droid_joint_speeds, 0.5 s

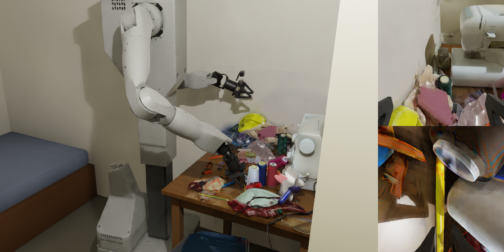R joints -27 -47 73 82 23 -24 24, 514 -237 32, 44 10 -89, 87 19 45, 15. L joints -30 4 4 -126 3 27 0, 454 259 329, 94 3 -35, 2 -100 -2, 90. Torso joints -101. Base. Camera 745 -1813 894, -28 90 -34, 95 30 0

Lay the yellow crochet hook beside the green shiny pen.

[0.00, 0.01, 0.00, -0.04, 0.00, 0.02, 0.00, 0.82, 0.00, 0.00, 0.00, 0.00, 0.00, 0.00, 0.00, 0.01, 0.000, 0.000, 0.000, 0.000]
